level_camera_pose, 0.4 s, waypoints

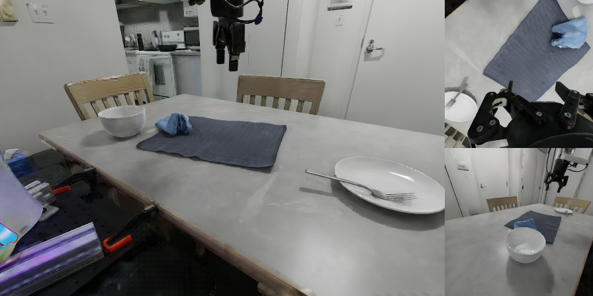R 9 69 613, -3 100 9, -34 -9 93, 88. Camera 299, -1 45 89, 100 2 0
R502517403497600509466491593088

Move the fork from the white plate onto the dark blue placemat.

R541531372499600504514496599088
